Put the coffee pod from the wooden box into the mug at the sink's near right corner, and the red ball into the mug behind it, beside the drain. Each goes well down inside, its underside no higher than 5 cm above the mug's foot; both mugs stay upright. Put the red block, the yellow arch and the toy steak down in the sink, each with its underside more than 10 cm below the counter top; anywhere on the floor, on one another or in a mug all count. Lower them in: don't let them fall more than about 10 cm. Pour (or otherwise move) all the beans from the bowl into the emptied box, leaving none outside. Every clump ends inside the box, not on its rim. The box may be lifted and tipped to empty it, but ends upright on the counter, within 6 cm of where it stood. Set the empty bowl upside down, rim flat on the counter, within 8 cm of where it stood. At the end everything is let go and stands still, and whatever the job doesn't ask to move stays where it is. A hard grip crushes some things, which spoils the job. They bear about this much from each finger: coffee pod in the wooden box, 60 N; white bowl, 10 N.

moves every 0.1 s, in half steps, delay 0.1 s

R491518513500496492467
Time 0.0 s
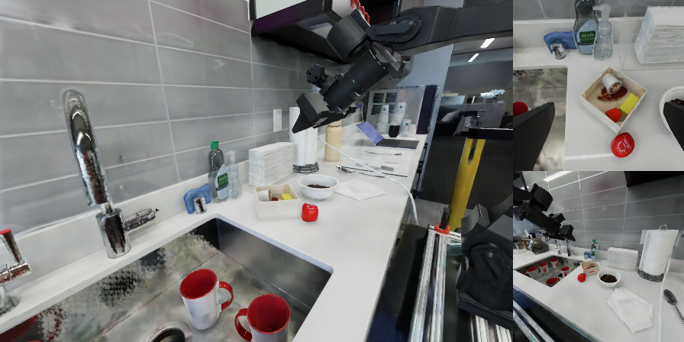C519 R530519377446564554570499572087

R482538524499490484467
R467568543497482470483
R458584556497476461500
R452596564498474457500
R452602566499472454500
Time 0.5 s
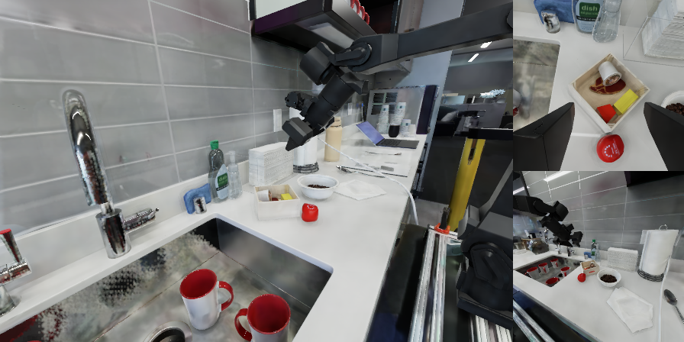C519 R524531385453575547560488579055

R450602566499472454500
R451600568497474453500
R458586558497478461500
R466572549499480467500
R478546531498486480500
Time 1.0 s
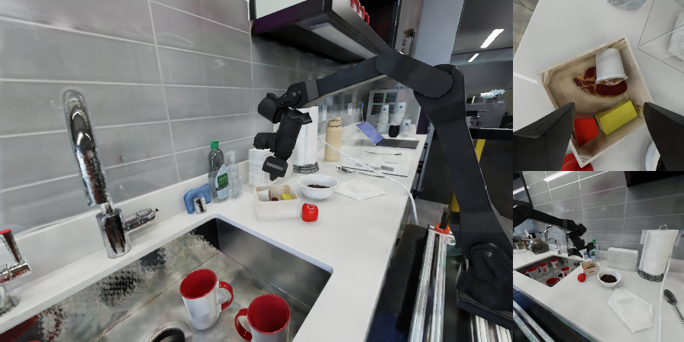C519 R512558401477591535530472591054

R485524519499492488500
R494508508
R499502502
hold
hold
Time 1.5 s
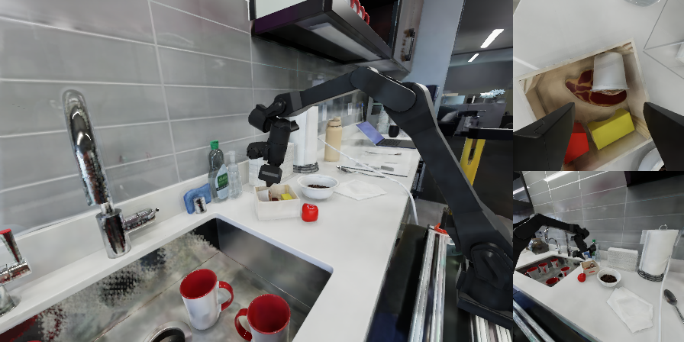C519 R510563405483593533522471593054

R496522509502502501500
R493542519
R491560526501504502500
R489566528
R490554524
R492542515
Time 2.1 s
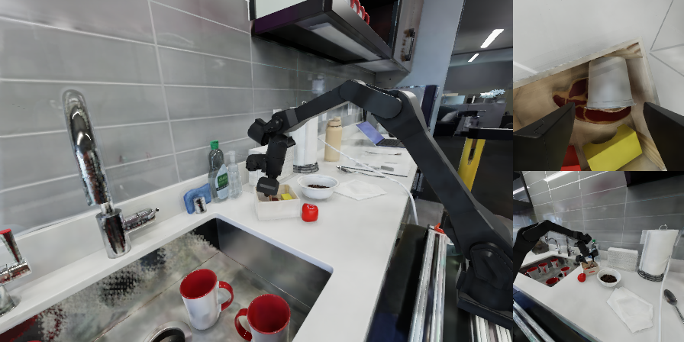C519 R508573409483592534524470592054

R493530510
R493528510
R496516507
R499504502
hold
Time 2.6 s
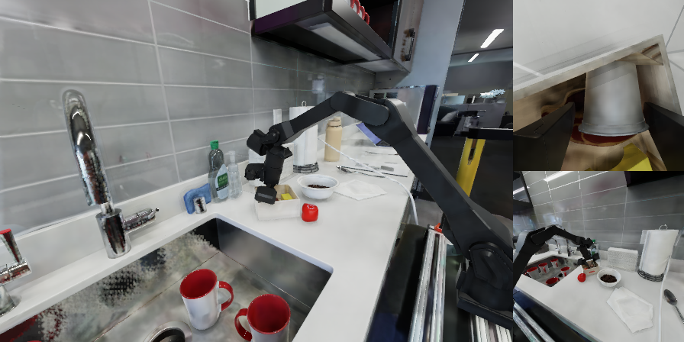C519 R507582412484593534524470592054

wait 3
R498500501501500502479
R501500502501500502479
R500502500500500500492
R500500500500500500494
R500498500500500500494
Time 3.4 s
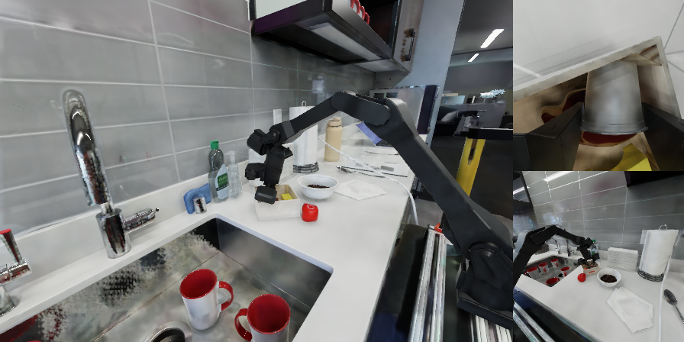C519 R507581412483592534525470592040

R500502500500500500494
R504474493500500500504
R510450483
R513418457
R515404435499500498500
R509438400491502496500
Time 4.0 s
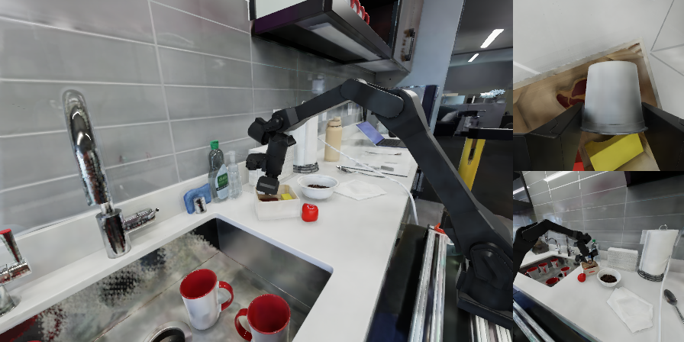C519 R508573408483592534524471592040

R500476375486502494500
R496504362483502492500
R496508362483502492500
R494508362483502492500
R494508362483504492500
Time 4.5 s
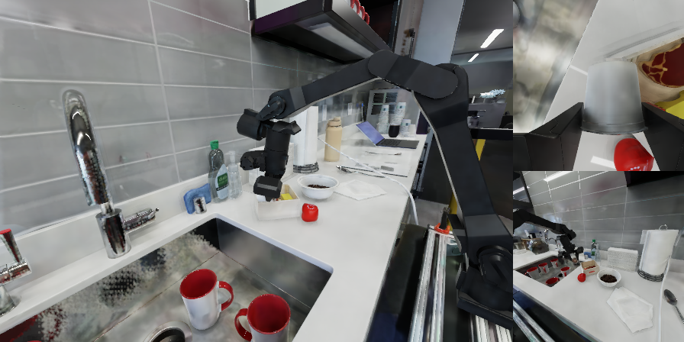C519 R508564375488597523524480595040

R493510360483504492500
R493514360483502492500
R493530367483502492500
R495546373483502492500
R496562391483502492500
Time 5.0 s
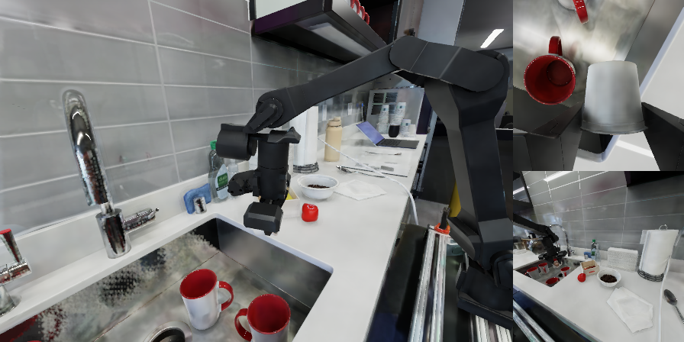C519 R506569341495599510526491596040

R496570407486504494500
R497556438489502497500
R497540461493500498500
R498518484
R500506494
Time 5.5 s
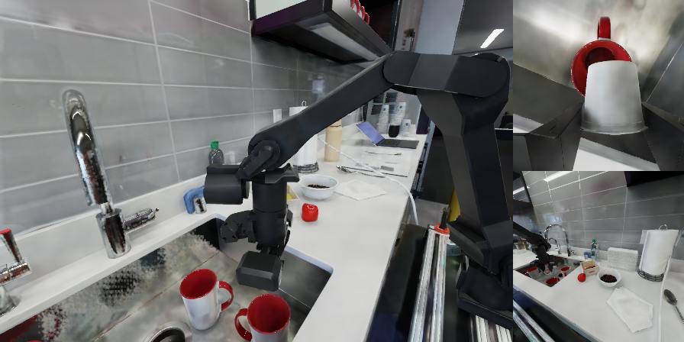C519 R505582324499600501527499596040

hold
hold
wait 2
R496524501
R496548499
R496578499
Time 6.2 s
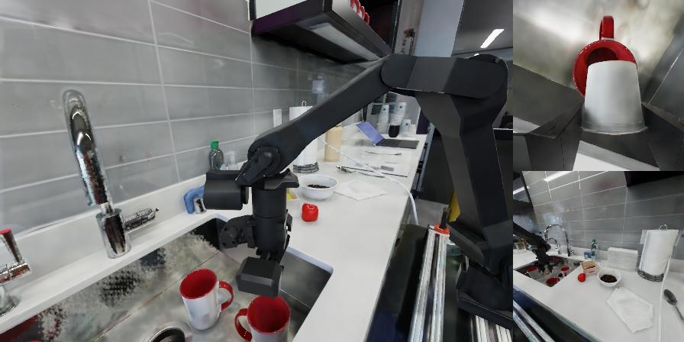C519 R505583324499600501527499596040

R494596500
R494588502
R498572501
R498552501
R502544499
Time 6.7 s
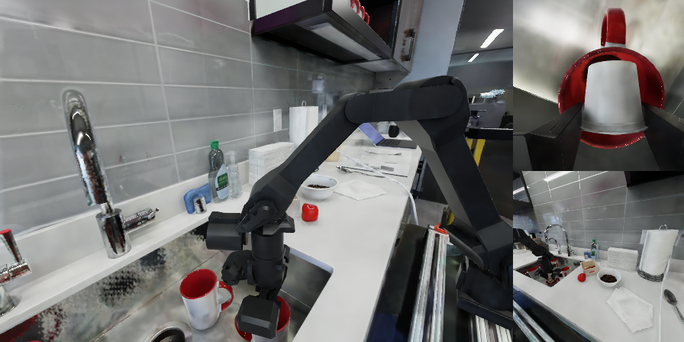C519 R504604324499600501527499596040

R500522500
R500508500
hold
hold
R500500500500500500514
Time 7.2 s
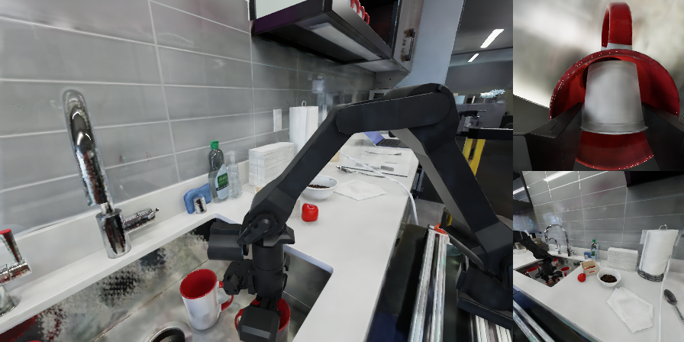C519 R504608324499600501527499596040

R500500500500500500511
R500500500500500500506
hold
hold
hold
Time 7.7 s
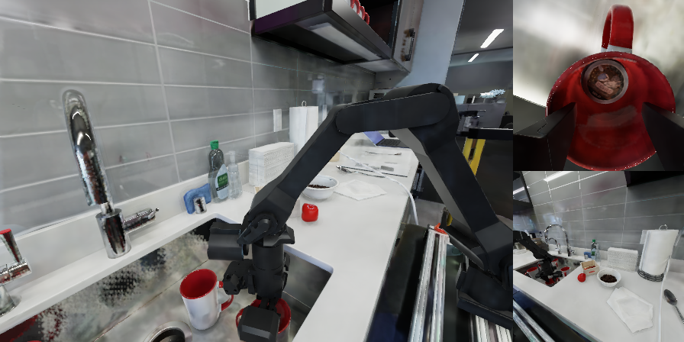C519 R504608324499600501527499596052

R500472500
R502446499
R503406503
R506382507
R520376532500508500500
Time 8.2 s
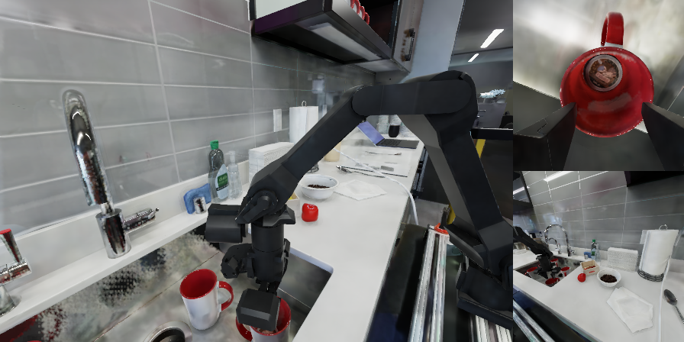C519 R504599324499600501527499596052

R535384557500516500500
R550420588500528500500
R559446606500536500500
R565468619500540500500
R566474621500540500500
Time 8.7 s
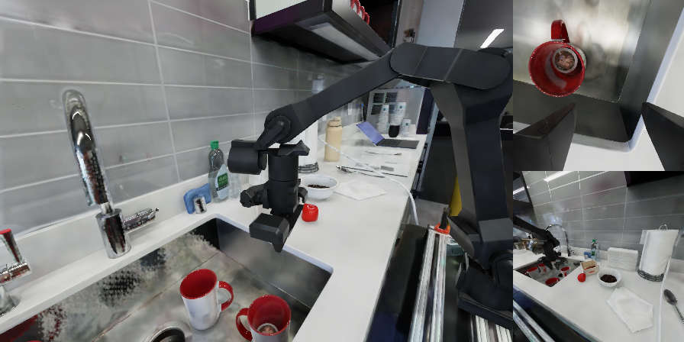C519 R514574343499600501547499588052

R566478621500538500500
R565476619500538500500
R565476619500538500500
R565476617500538500500
R553480597500530500500
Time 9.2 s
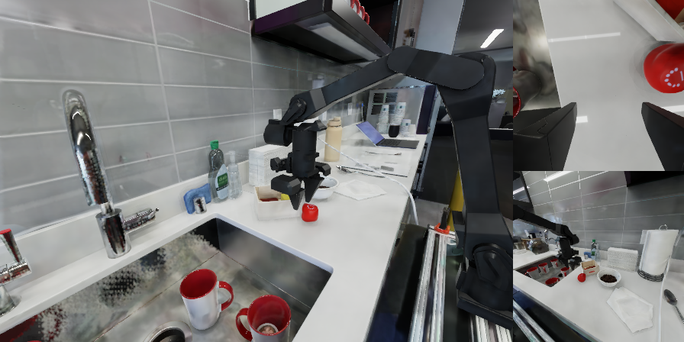C519 R531567373499600502574499567052

R544484579500524500500
R524490547500516500500
R514494527500510500500
R505498509
hold
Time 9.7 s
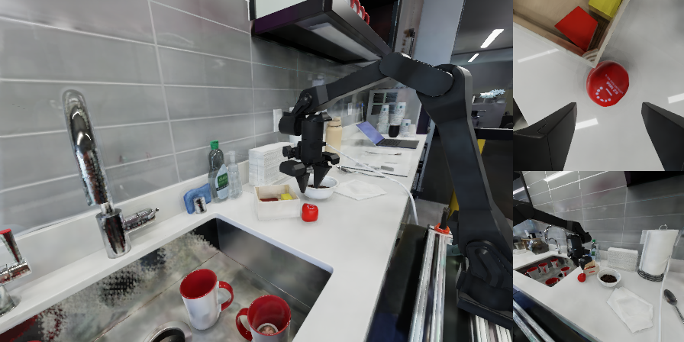C519 R538565387500600502583499555052

hold
hold
R503530495498508501518
R504560493498518501518
R503580495498514501508
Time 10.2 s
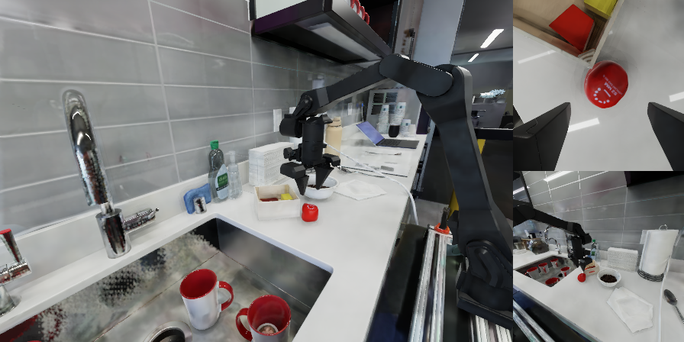C519 R539568387500600501586499552067

R501582498
R500568500
R500552500
R498524501
R500508500
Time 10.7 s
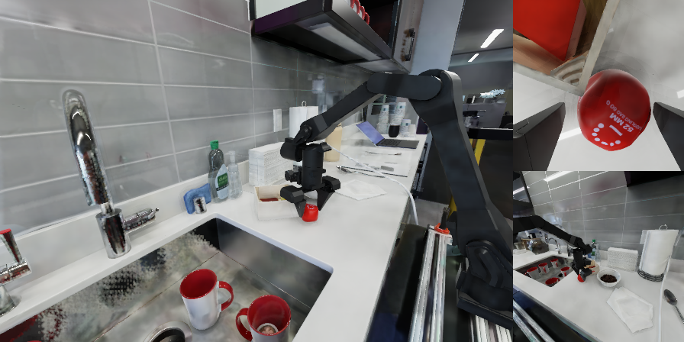C519 R539584386500600501588500548070

hold
hold
hold
R498498501502500499468
R500500500502500499468
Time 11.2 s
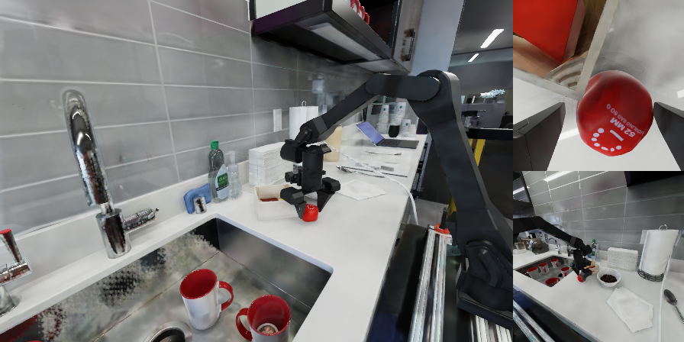C519 R539585386500600501588500548063

R500500500500500500483
R500500500500500500495
R500500500500500500494
R500500500500500500494
R499474498501494502504
R499446498502490501500
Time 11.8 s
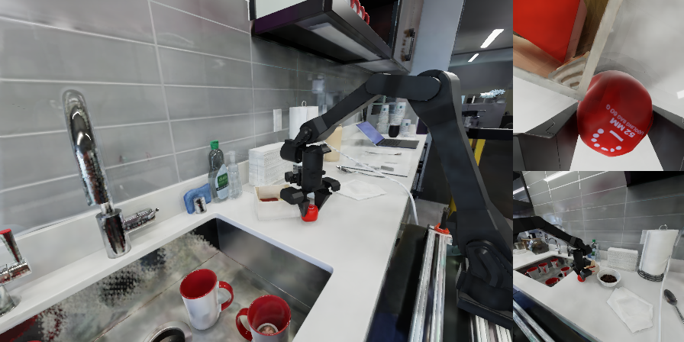C519 R539584386499600501588500548044

R477418484504480505500
R453406468504474505500
R421438448504472507500
R398472436504472505500
R388494428504474505500
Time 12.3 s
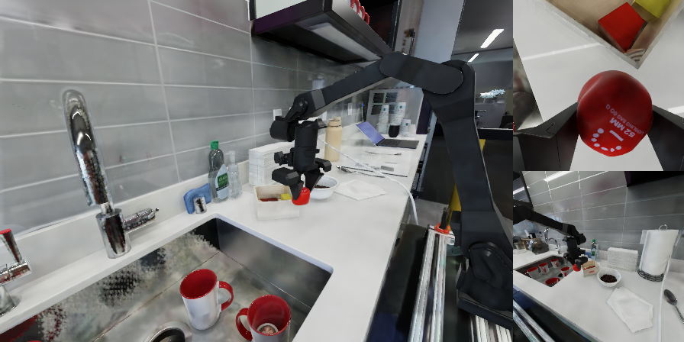C519 R528568379495600504577501564044

R386496429504476505500
R388498428502476506500
R386498431502476506500
R386504431504476505500
R388510430504476505500
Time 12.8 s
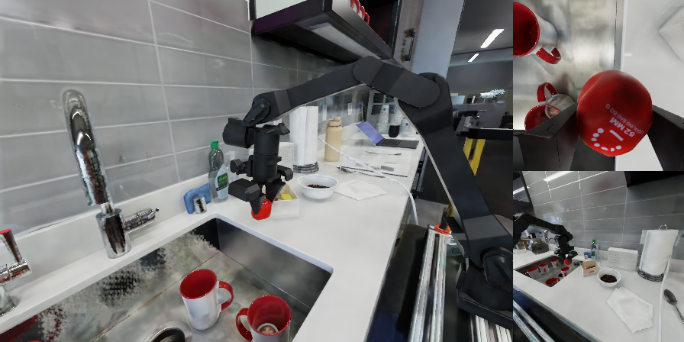C519 R502567363490599504563503578044

R391530431504476507500
R396548436504474505500
R412564446503476503500
R425566455504480505500
R451550473503486503500
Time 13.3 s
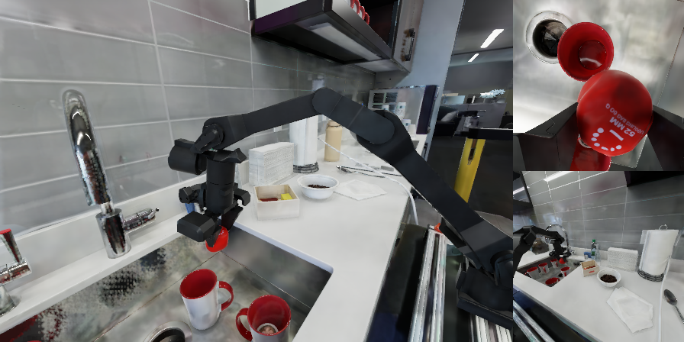C519 R474578346484599504543503590044

R468534482501492502500
R485512492
R495504497
hold
hold
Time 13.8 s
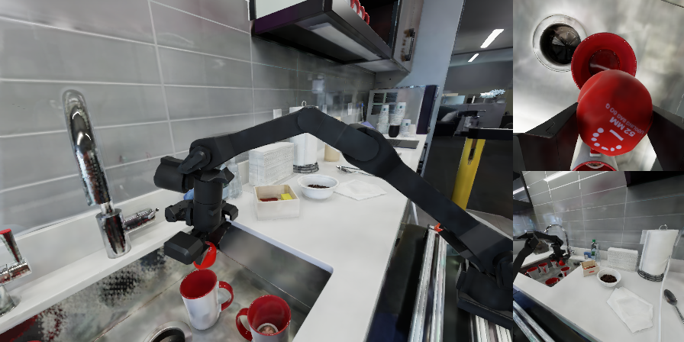C519 R469585343483598504538503592044

R488520503
R478540504
R468566505
R464582506
R472576504
R482566503
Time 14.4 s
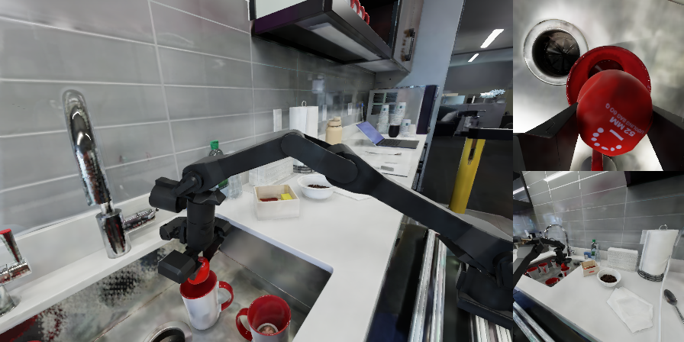C519 R463596344483598504538503592044

R490548503
R492538502
R496520501
R498506501
hold
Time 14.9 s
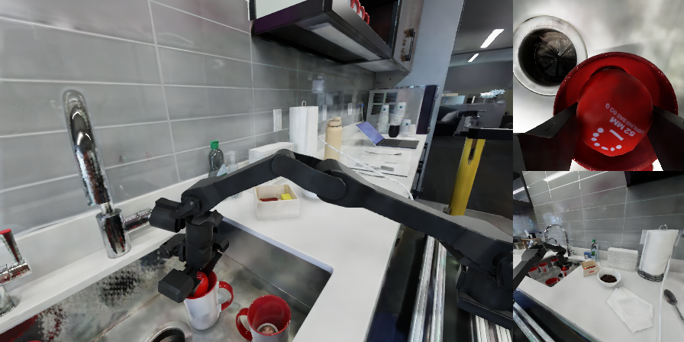C519 R461608345483599504538503592044

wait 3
R500500500500500500514
R500502500500500500511
R498500501500500500506
hold
hold
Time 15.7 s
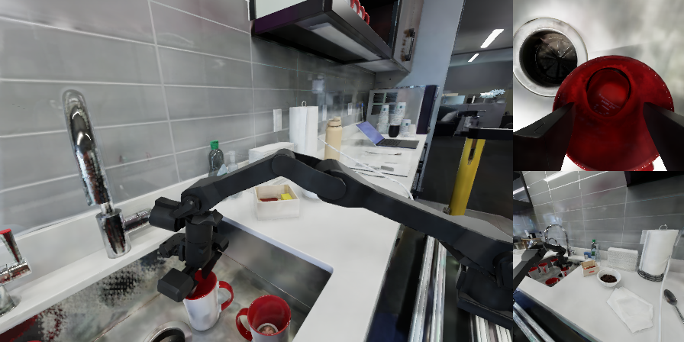C519 R461608345483598504538503592054

hold
R506474498
R512446497
R520406498
R527380501
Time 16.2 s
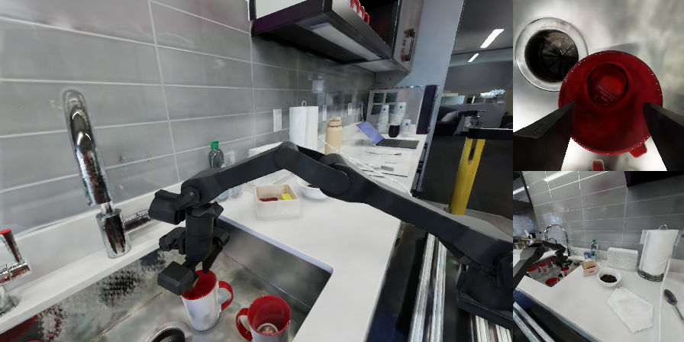C519 R462601344483599504538503592054

R551380519506508505500
R567390537509516508500
R587420563517530514500
R596446581521542517500
R603466589524544518500
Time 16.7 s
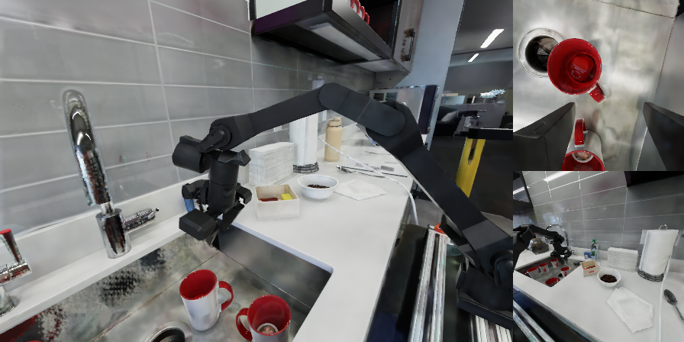C519 R475576351479597511547500588054

R603472591522544519500
R606476592521542517500
R604476593521542517500
R603474591522542519500
R605474591524542518500
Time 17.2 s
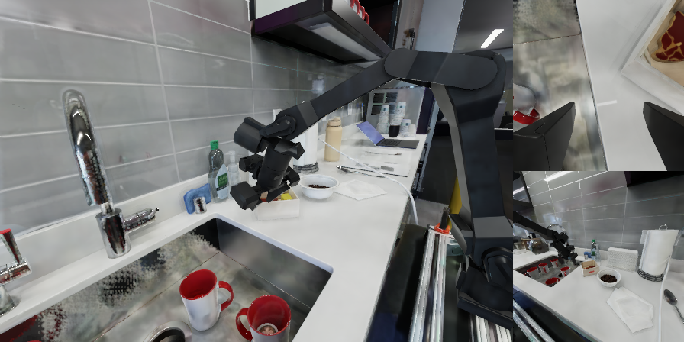C519 R504568376475587542580494560054

R605474591523542516500
R603474589521542517500
R583478572517534516500
R567482558514528513500
R537490533508516506500
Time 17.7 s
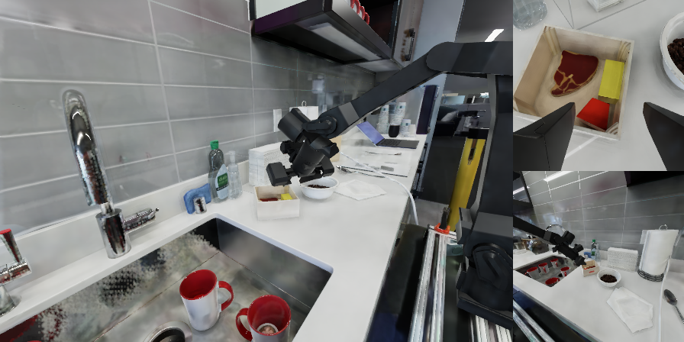C519 R527562396482574565596498529054

R521494517505508503500
R506496505
hold
hold
hold
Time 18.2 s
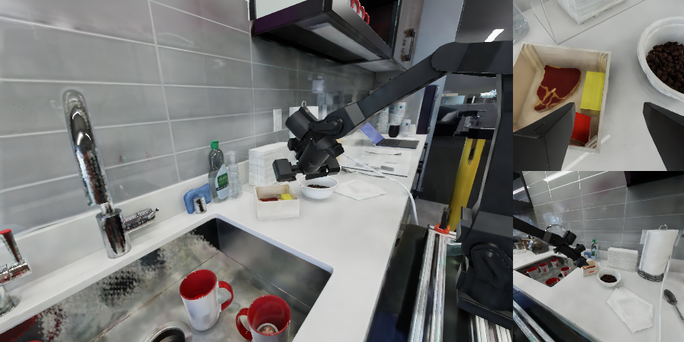C519 R531561399484571568597499524054

hold
R496516514500504500473
R493534525500508500473
R489554543500510500486
R486564552500510500508
R487556549500506500500
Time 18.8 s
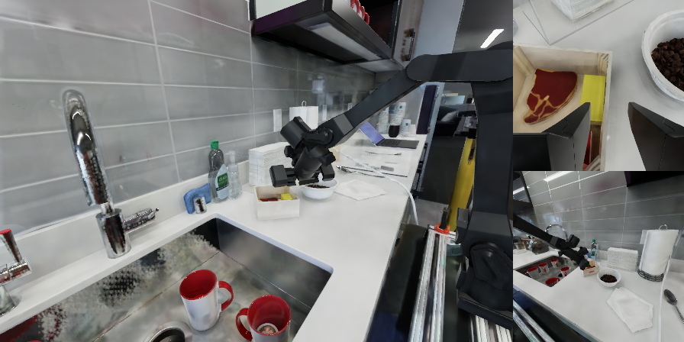C519 R530567404487571569598499520030

R493544541
R495530533
R493526527
R496512516
R500504506
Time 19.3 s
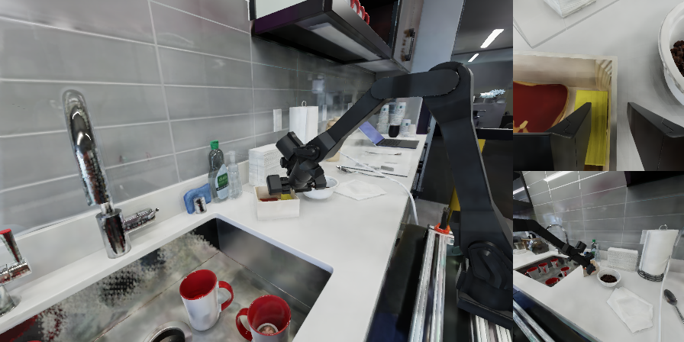C519 R528578414489572569599499517028

hold
hold
hold
R500500500500500500472
R498500501500500500472
R500500500500500500487
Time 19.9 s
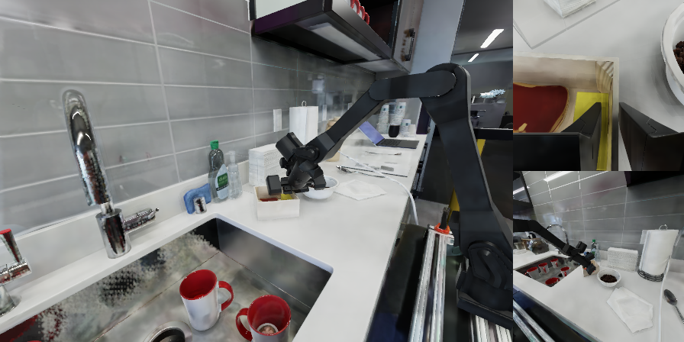C519 R528578414489572569599499517008

hold
hold
hold
R493478490501492496497
R484454480502486493497
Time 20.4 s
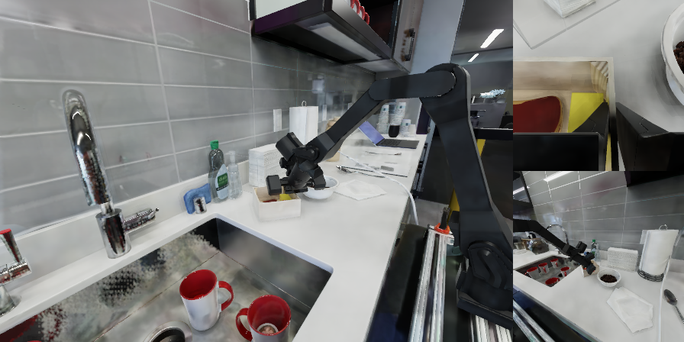C519 R528578414489572569598499517003

R451440452508462483497
R428436429512442476497
R414452410516428470497
R413464406520426469497
R412474405525426470497
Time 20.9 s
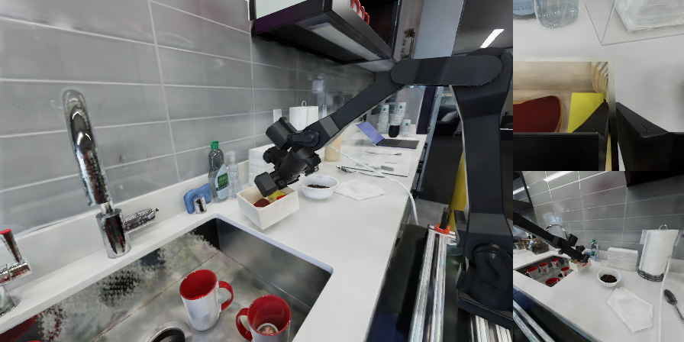C519 R515567401475570566584482551003

R409480401527424469497
R411488399530426473497
R412492396531428477497
R414498396532430480497
R411502394534432480497
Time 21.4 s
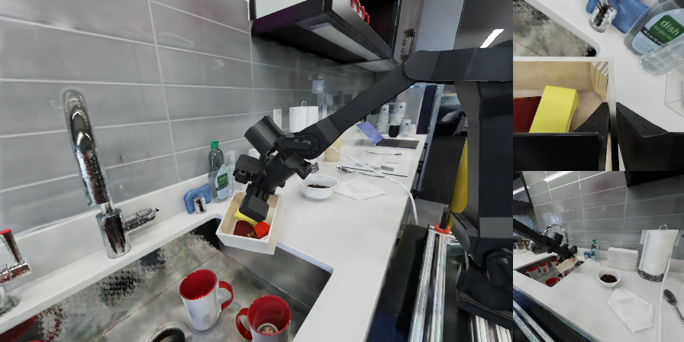C519 R491563374448565556524449582003

R413510394535436484497
R416512395534438488497
R418516395533444493497
R417518393533446493497
R420526394530454496497
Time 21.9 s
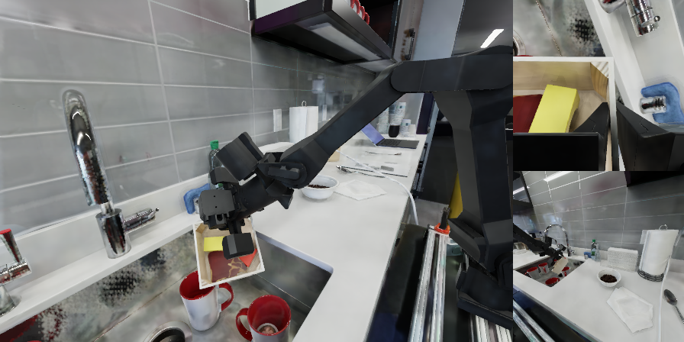C519 R470567348430559539474428564003

R420528396527458501497
R422534395526464503497
R423540397524470504497
R421546400525474507497
R422552404524478510497
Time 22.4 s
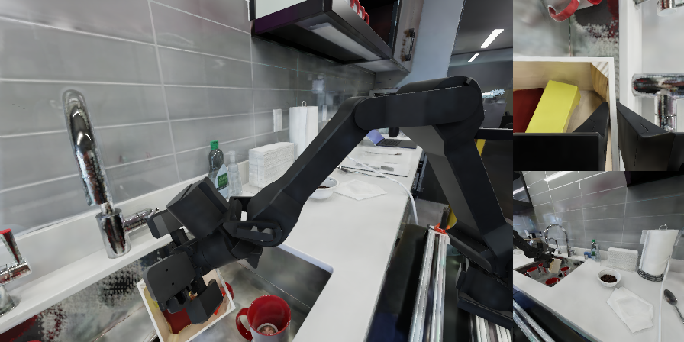C519 R450577322419553526457417535003

R421556412535476513497
R419560421544472516497
R430548445556468519497
R444534466562466520497
R462516484554472516497
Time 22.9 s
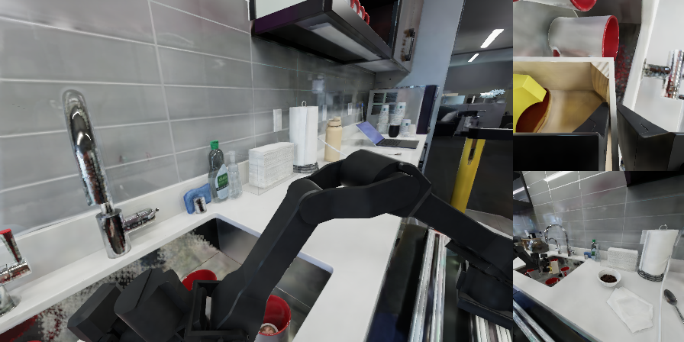C519 R433592304409537520462407498003

R473508491546476514497
R480502495532482511497
R484500496530486510497
R487502498528486511497
R487500498528486511497
